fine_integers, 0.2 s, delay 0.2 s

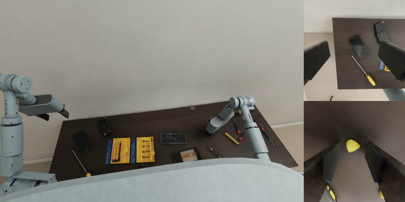R 377 -440 24, 1 1 -100, 44 -90 0, 42. L 468 402 257, 21 -1 -98, 0 -100 1, 88. Base. Head -9 52. Camera 25 -11 864, 61 -8 -79, -14 -99 0
37718,-43958,2418,-30578,-7006,-138,4152,46842,40183,25705,31152,45,3345,8773,0,0,0,-1556,9042

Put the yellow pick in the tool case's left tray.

38020,-44100,2010,-30608,-6999,-165,3963,46824,40204,25705,31151,51,3345,8692,0,0,0,-1534,9023
